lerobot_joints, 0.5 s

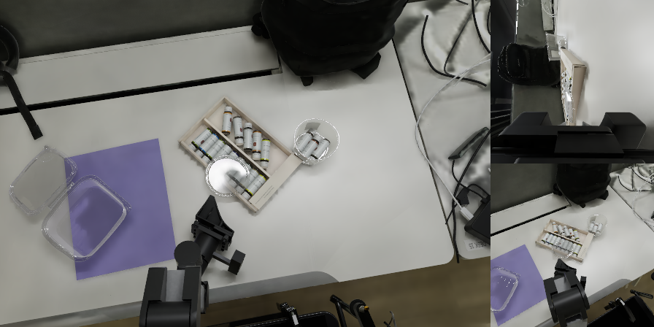R joints -9 138 40 79 27 99, 462 -108 36, 77 -57 -30, -24 17 -96, 33. Camera 251 -164 1089, 27 -5 -96, -18 -98 0
{"j1.pos": -8.7, "j2.pos": 138.2, "j3.pos": 39.5, "j4.pos": 79.5, "j5.pos": 26.8, "j6.pos": 98.5, "grip.pos": 44}

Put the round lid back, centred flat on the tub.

{"j1.pos": -10.9, "j2.pos": 139.0, "j3.pos": 44.0, "j4.pos": 75.9, "j5.pos": 25.0, "j6.pos": 97.9, "grip.pos": 46}
